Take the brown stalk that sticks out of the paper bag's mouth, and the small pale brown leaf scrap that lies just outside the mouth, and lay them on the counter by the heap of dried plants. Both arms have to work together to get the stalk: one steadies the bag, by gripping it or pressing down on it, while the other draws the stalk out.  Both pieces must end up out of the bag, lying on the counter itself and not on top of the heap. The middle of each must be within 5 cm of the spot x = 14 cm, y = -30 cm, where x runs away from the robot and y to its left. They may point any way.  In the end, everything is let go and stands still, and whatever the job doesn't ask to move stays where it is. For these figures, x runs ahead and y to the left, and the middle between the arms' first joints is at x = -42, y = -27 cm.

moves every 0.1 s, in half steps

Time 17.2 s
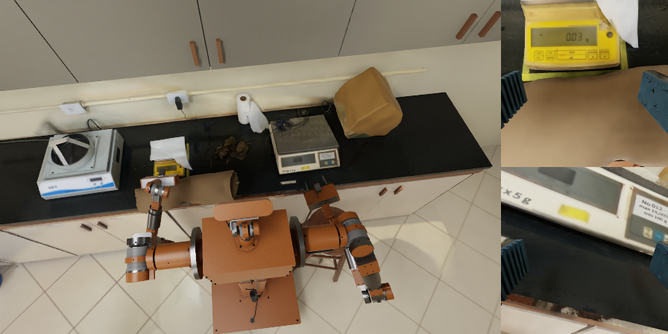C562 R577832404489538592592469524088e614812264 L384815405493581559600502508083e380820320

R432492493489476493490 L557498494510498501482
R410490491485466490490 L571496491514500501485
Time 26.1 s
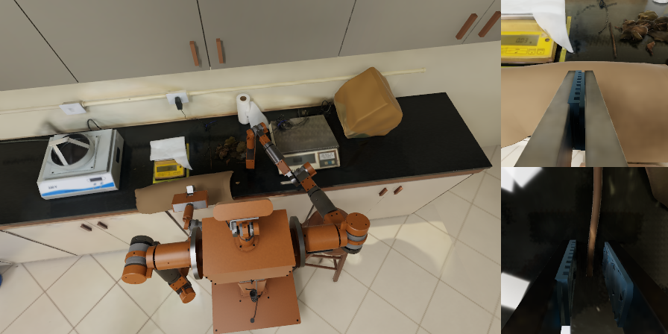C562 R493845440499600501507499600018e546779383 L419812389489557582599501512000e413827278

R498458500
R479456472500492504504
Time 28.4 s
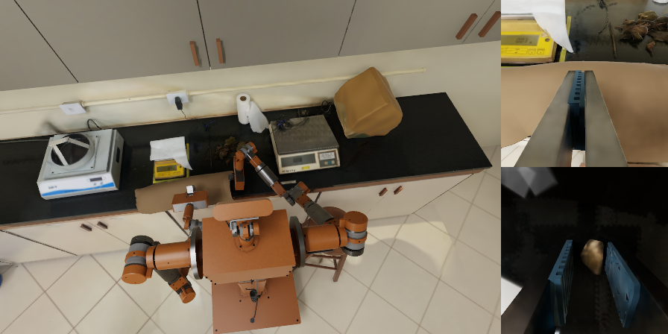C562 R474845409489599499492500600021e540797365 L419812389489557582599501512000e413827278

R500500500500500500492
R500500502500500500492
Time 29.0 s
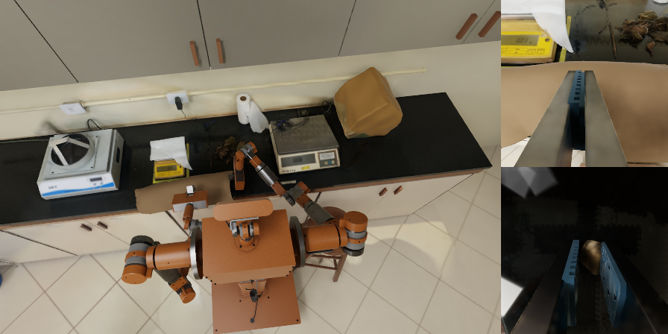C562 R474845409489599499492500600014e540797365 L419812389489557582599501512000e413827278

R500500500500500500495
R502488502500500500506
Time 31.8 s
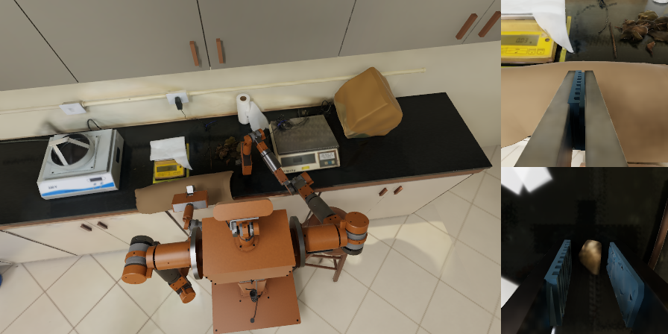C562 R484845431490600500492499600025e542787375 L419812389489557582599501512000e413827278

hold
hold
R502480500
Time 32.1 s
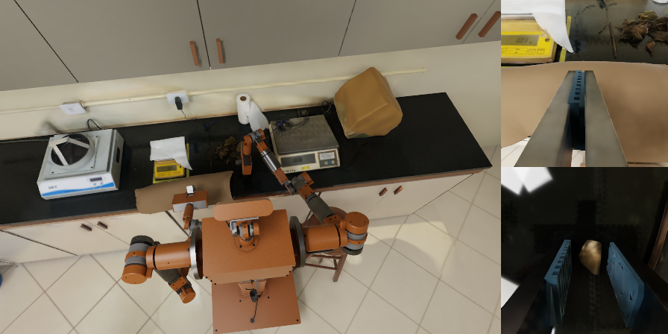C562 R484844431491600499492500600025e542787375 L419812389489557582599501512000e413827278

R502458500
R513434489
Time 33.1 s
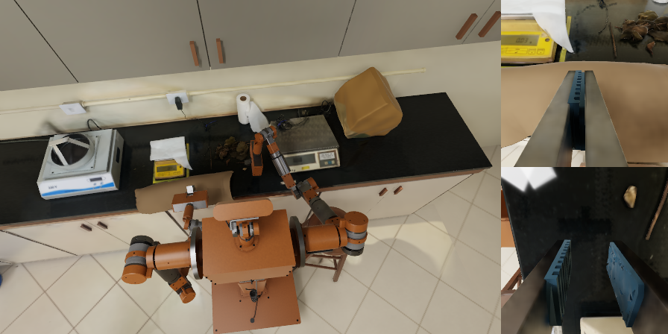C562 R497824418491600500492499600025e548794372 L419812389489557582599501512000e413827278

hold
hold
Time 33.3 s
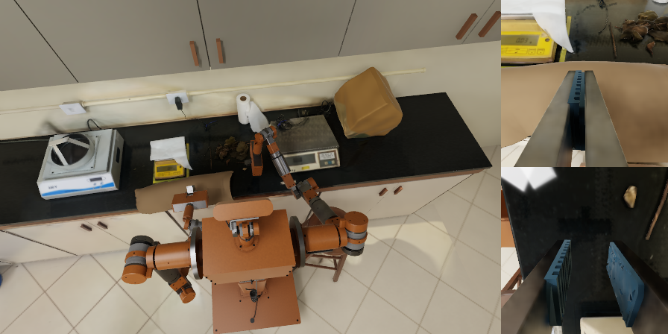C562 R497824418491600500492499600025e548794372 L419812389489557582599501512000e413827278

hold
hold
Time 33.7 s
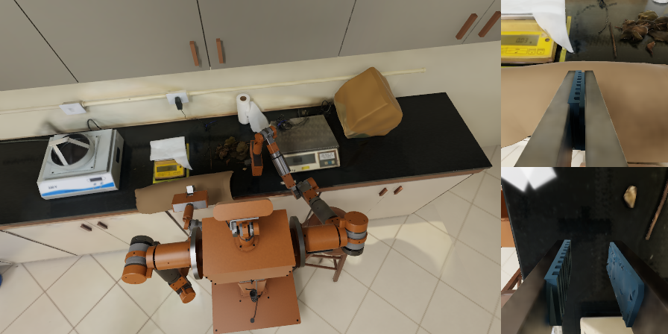C562 R497824418491600500492499600025e548794372 L419812389489557582599501512000e413827278

hold
hold
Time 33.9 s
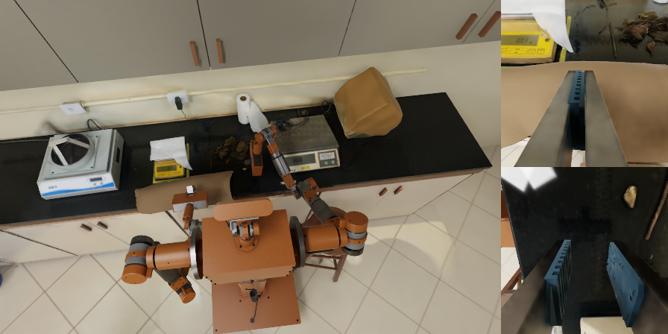C562 R497824418491600500492499600025e548794372 L419812389489557582599501512000e413827278

hold
hold
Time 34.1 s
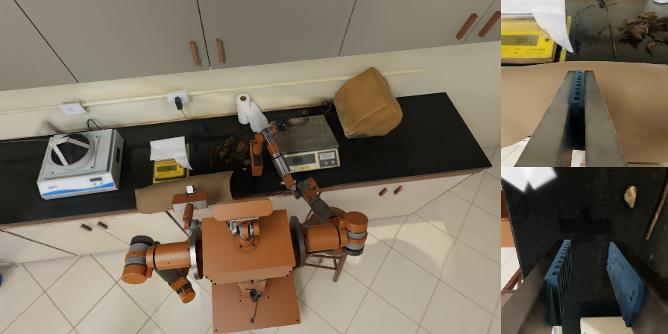C562 R497824418491600500492499600025e548794372 L419812389489557582599501512000e413827278

done
